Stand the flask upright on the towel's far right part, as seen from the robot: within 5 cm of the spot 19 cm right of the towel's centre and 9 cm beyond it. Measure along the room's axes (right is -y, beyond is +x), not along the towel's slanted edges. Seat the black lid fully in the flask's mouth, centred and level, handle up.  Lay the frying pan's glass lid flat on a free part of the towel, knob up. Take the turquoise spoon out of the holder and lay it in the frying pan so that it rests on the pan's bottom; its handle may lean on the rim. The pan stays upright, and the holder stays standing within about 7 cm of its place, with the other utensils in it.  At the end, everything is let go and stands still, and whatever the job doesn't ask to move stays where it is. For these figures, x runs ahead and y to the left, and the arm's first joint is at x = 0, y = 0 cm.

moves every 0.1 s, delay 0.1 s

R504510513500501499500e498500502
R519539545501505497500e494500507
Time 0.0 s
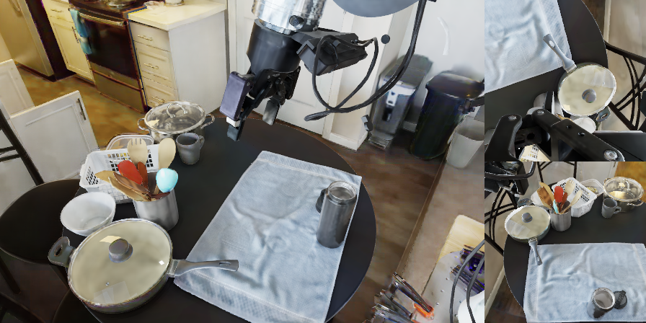C540 R503577359477597496436482426088e629507317

R544578586503509494500e489499515
R541572577503507494500e490499513
R569598593503509491500e487500519
R551569560502505493500e491500513
R583591569503506491500e492500518
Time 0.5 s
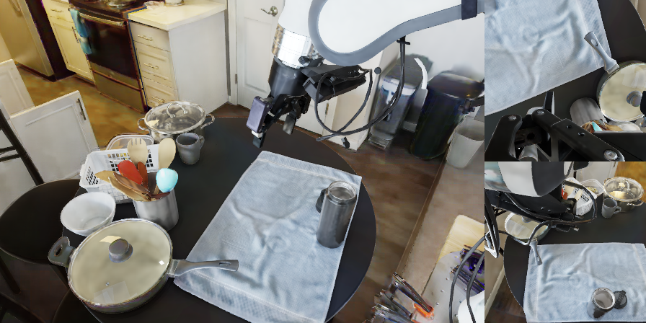C540 R521607389486599500425489434088e625507323

R611607566502507489500e493501522
R593585548501505491500e496501516
R604588534499505491500e496501519
R595575517499503493500e498502517
R579559508500501494500e500501512
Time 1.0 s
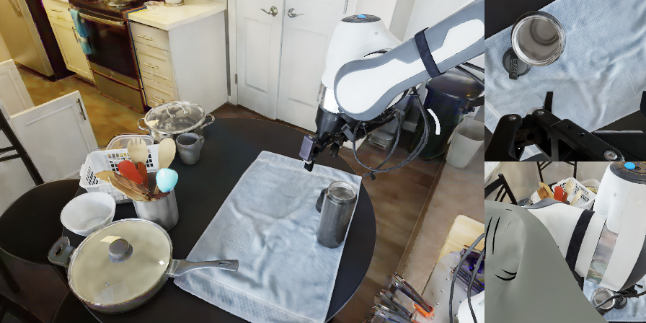C540 R555638406497600500419497441088e622508329

R552536501500500496500e502501506
R524514499
R507501499
R502496501
R501496501
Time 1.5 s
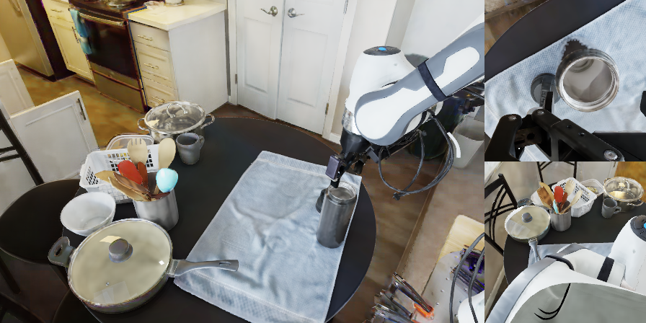C540 R568648406500600499418500442088e622508332

R502496500
R502496500
R501496500
R501497499
R501498499
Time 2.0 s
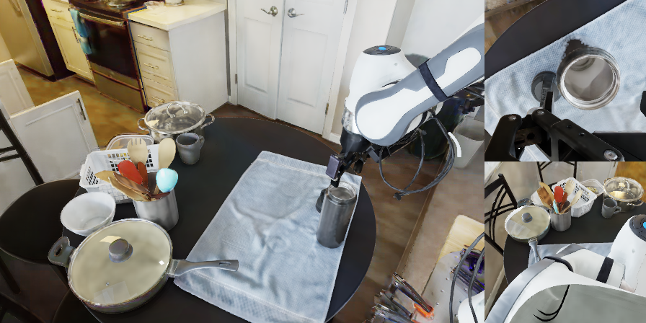C540 R567647407500600500419500441088e622508332

R502499498
R502500498
R502500498
hold
hold
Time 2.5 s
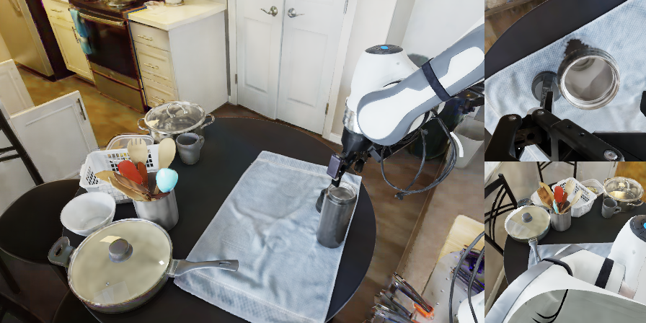C540 R568647407500600500419500441088e622508332

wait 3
R500511501
R500522501
R500530502
R499536503
R498537504
R497537504
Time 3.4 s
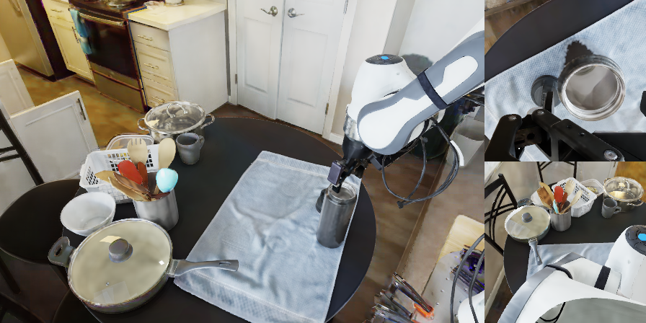C540 R569654406500600501420501441088e620509335

R496528504
R495519504
R495512504
R495507504
R494505504
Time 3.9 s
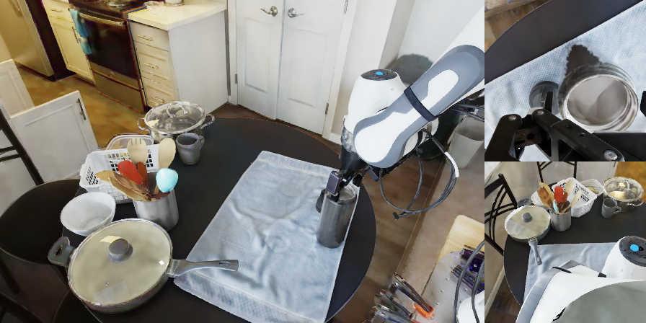C540 R569659406501600500420501440088e616510340

R495505504
R495505504499501501460
R496505504499501501460
R497504503500501500460
R498503502500500500460
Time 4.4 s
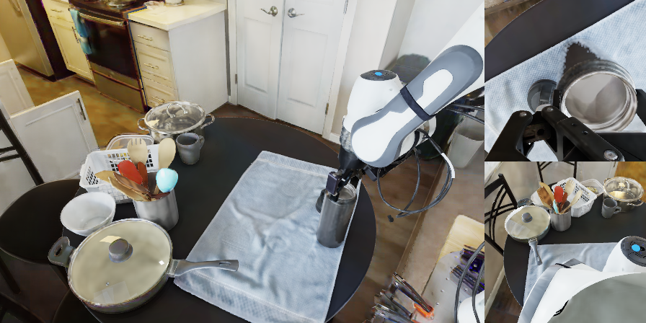C540 R568660407500600500419500441074e615511340

R500503500500500500460
R500503499500500500460
R501503499
R501503499
R501503499
R501503499
R500490500
R500477500
R500459501
R500441501
R501426501
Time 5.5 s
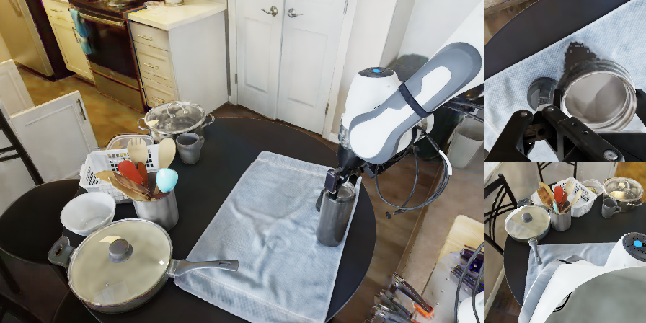C540 R567656408500600499419500441074e617510338

R503417500
R506421499
R508428498
R510448497
R512466497
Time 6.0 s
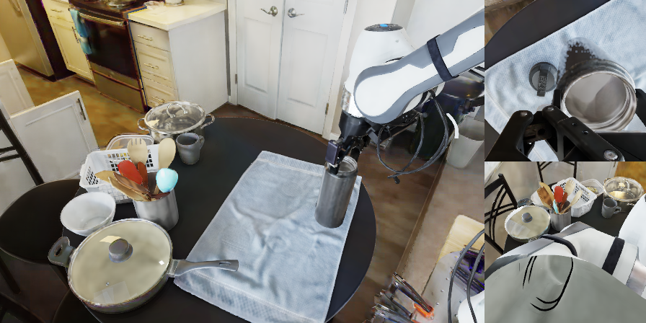C540 R565634409498600499420498440074e626508328

R512479498502501498490
R512486498501501497490
R512487499501501497490
R511487499502501497490
R509487500502502498490
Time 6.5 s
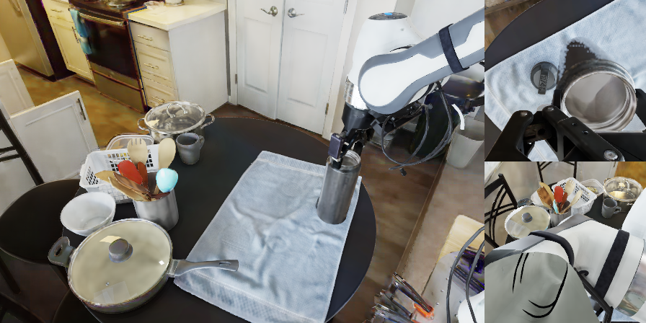C540 R566632408500600498420499440074e628507325

R506488500
R503492499
R501497498
R500501498
R500504498
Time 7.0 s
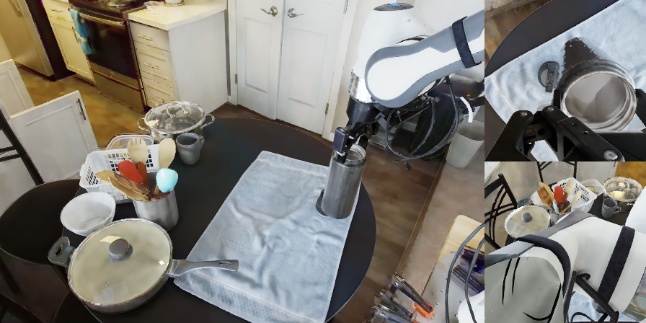C540 R568628408500600500419500441074e631507322

R500505498
R499504499
R498503500
R498502501
R498501502
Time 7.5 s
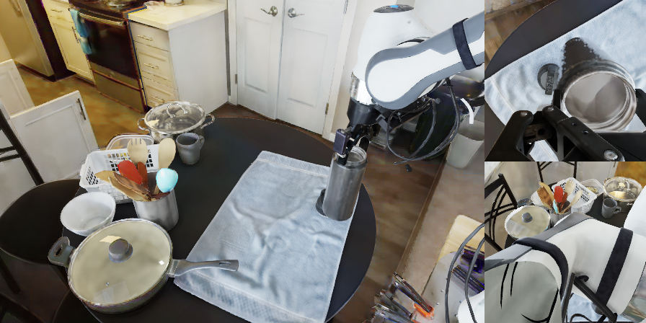C540 R568629407501600500419500441074e630507323

R498501502
R499501503
R494501517
R489501531500501501490
R487501535
R484502544499501500490
R481503548
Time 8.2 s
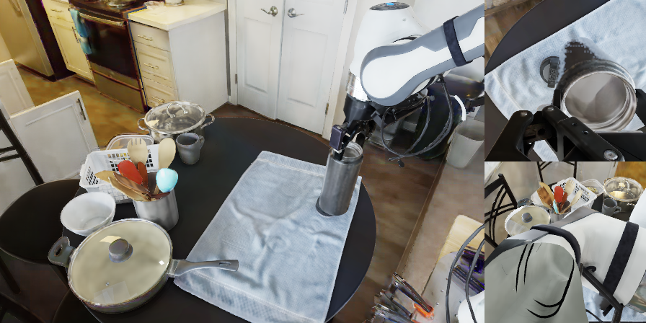C540 R566629414500600501418501443074e627508327

R480503553499501500490
R483503543
R483503544
R483502545497500501490
R481501548497500501490
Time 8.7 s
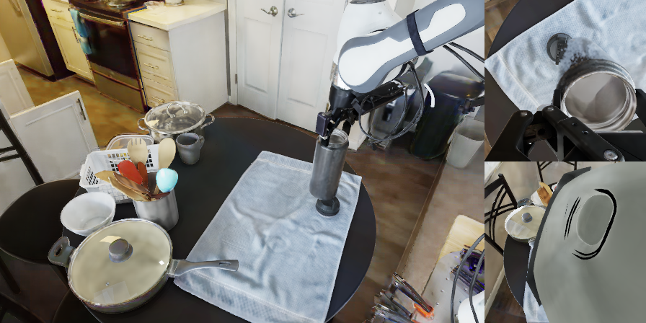C540 R560629431500600503416502445074e618510339

R485501540496500501490
R484502540496500500490
R483503542496500500490
R481502546496500500490
R484502538496499501490
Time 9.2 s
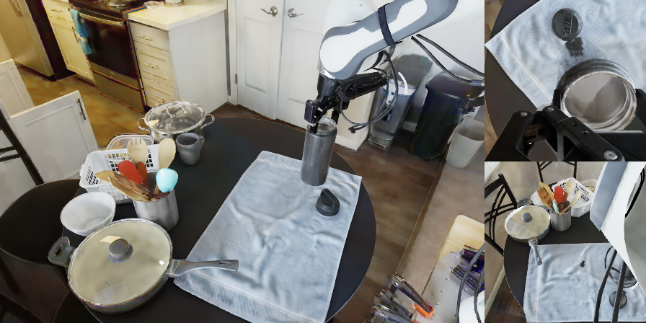C540 R555629446501600503415502448074e611514349

R483504540496499501490
R483505542496499500490
R481506547496499500490
R483506539496499500490
R483515538496499501490
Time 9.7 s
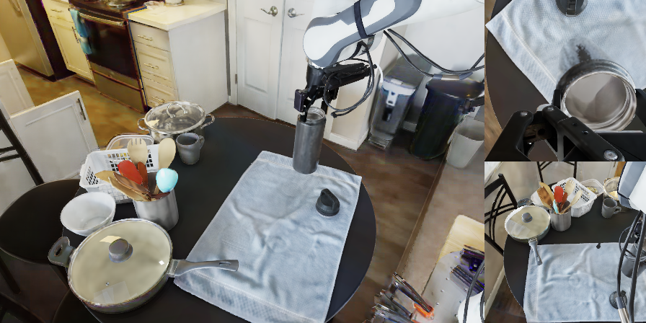C540 R551629458501600503414502450074e605520358

R484523537496499501490
R483529539497499501490
R486524531497498500490
R488532524497498500490
R489538518497498501490
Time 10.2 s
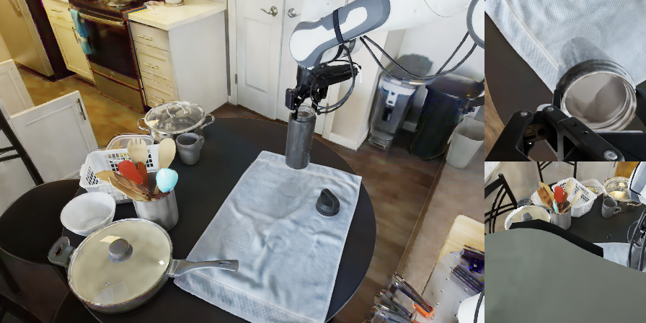C540 R547637470501600503413502451074e599528368

R490545515497498501490
R492537513497498501490
R493541510498497501490
R493543508499497502490
R493536505499497502490
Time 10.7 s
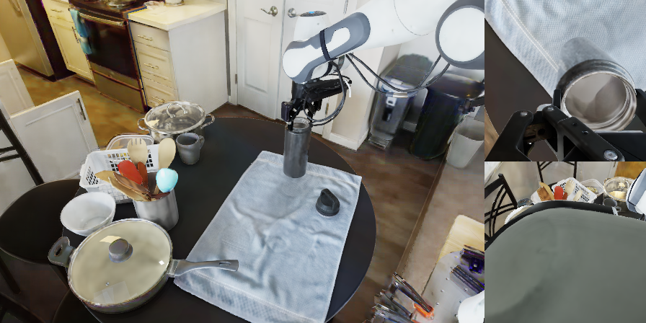C540 R546651473502600501413502451074e595536374

R494531504499497502490
R494525503498497502490
R494516503499497502490
R494509503499497502490
R494505502499498502490
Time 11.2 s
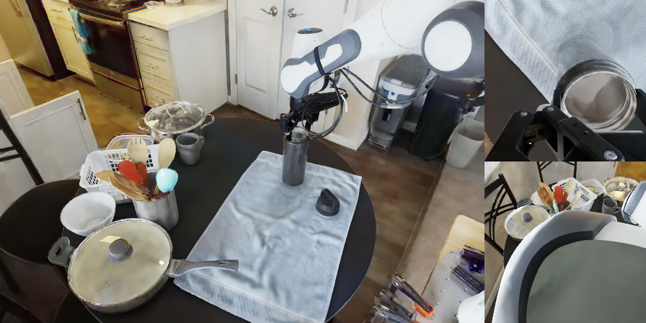C540 R546659473502600501413503451074e594540376

R494503502498498502490
R495503501498498502514
R495504501498498502513
R497504500498498502513
R499505500498498501508
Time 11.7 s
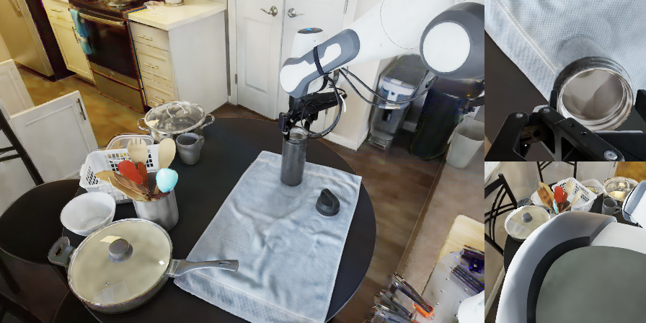C540 R545659474500600501413501450088e593540377

R501506498
R502506497
R501504498
R500502498
hold
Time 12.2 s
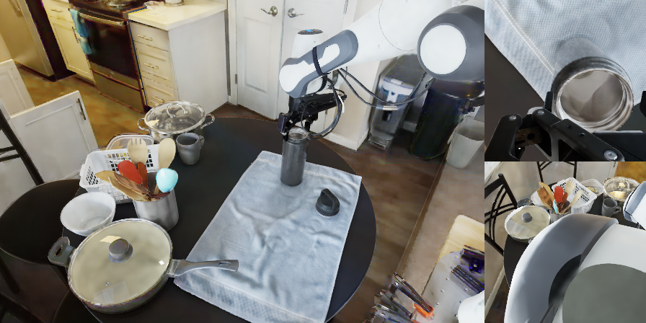C540 R545660474500600500414500449087e593541378

hold
hold
R500482499
R501466499
R509463486
R518464473501501500500
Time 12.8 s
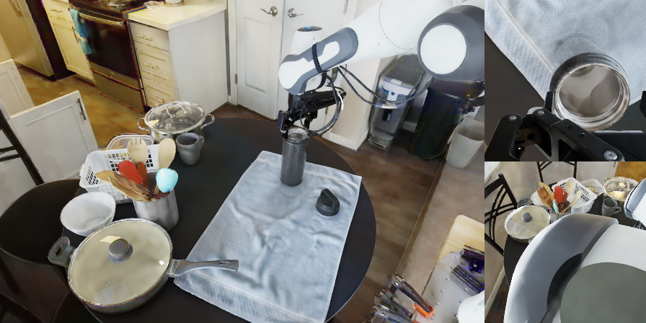C540 R544654474499600499414499449087e594538376

R524473466
R531487456500502499500
R534496452
R535503451502502499500
R535510451503502499462
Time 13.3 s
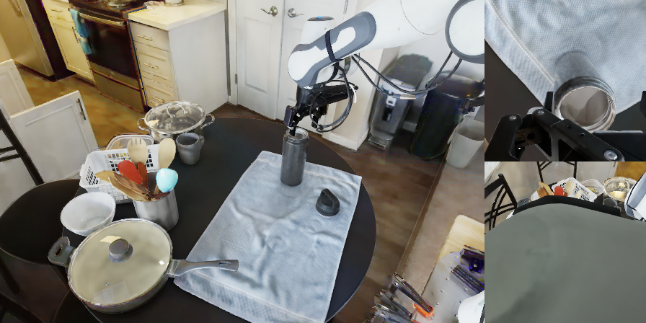C540 R552652462499600497413498451086e599530369

R534515452503502499462
R532517453503502499466
R530523457503502499475
R527527461503503499484
R525528464503503499493
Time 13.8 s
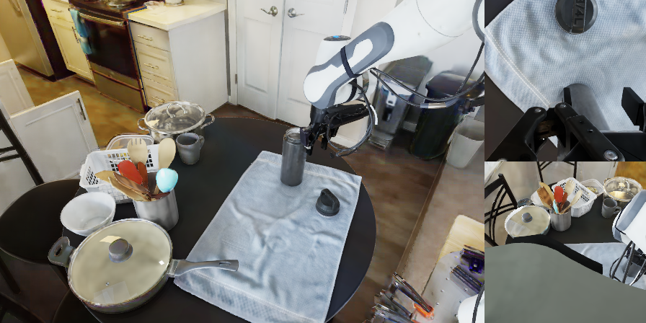C540 R560661450500600497412498452049e601526365

R523530466503503500500
R520529469503503500500
R517526472503503500500
R514522477503502500500
R510518481503502501500
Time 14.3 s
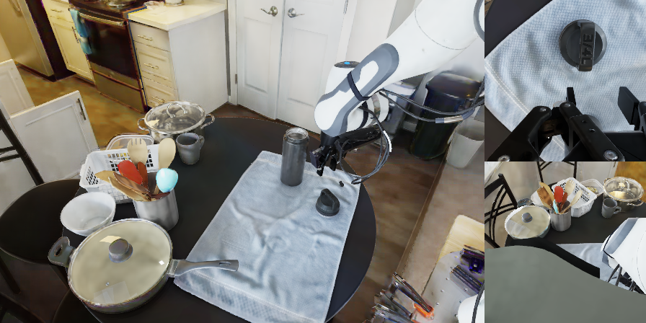C540 R567672441501600497412500453049e601526365

R508515484503502501500
R506513486503502501500
R506510488
R505509489
R505508490
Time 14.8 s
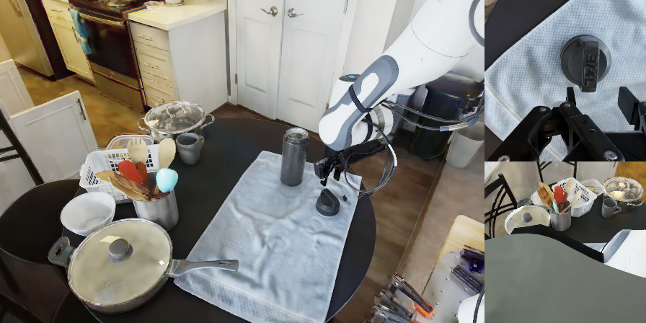C540 R569678437501600498411500455049e600527366

R504507491
R504507491
R504506492
R503503493
R503501495
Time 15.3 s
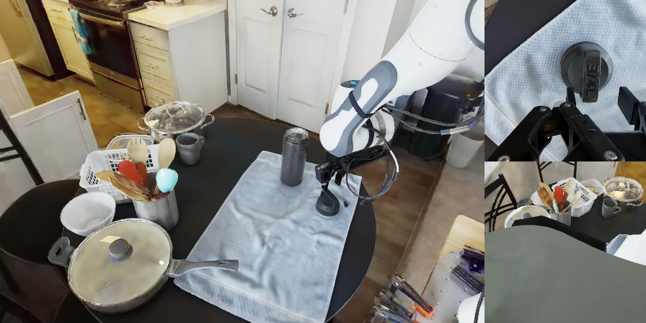C540 R570680435501600498411500455049e600527367

R502500496
R502499496
R502499496
R502499496
R502498496
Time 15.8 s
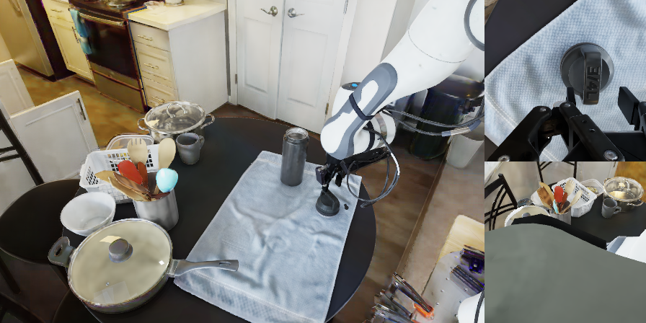C540 R570681435500600500411500455049e600527367

R501497497
R500496498
R499495499
R499495499
R500497499
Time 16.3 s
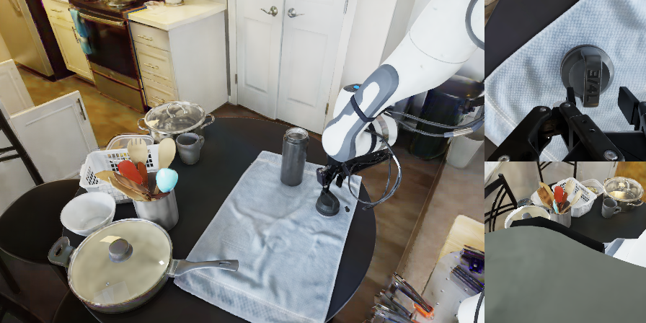C540 R570680434500600501411500455049e600527366

hold
hold
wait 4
R500513500
R500525500499499500500
R500535501
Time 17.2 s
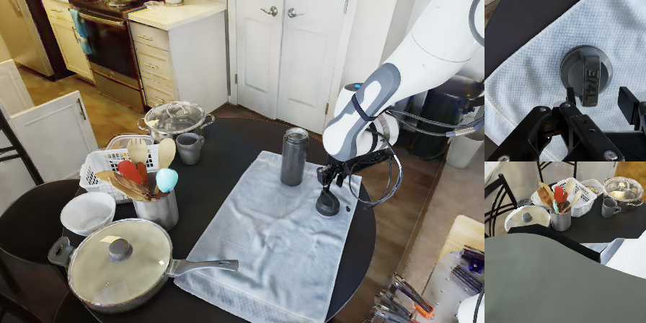C540 R571681433500600500411500455049e600527367

R500543504
R500536507
R499526510
R497516511
R496509512
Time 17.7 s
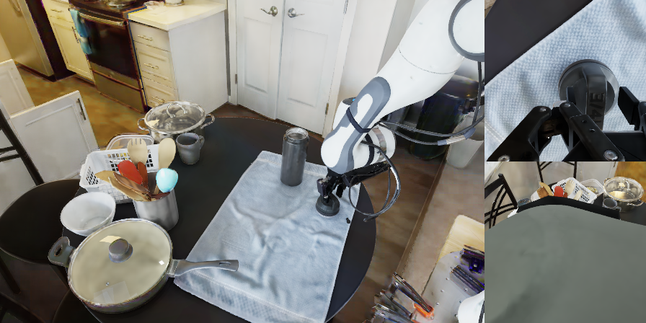C540 R572690432500600499411500454049e598532371

R496506511502500501460
R497506508501500500460
R499506505501500500460
R499505502500500500463
R500503500500500500472
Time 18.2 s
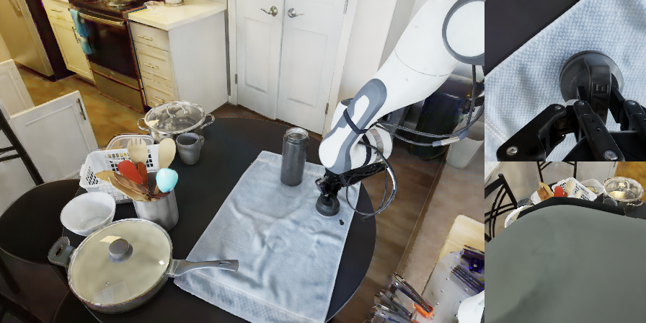C540 R571692434500600500411500454020e597533372

R500501499500500500480
R501501499500500500480
R501501499500500500480
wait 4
R500480501
R498460502499499500490
R495437507498497501490
R493416511497496502490
R496426508498497501490
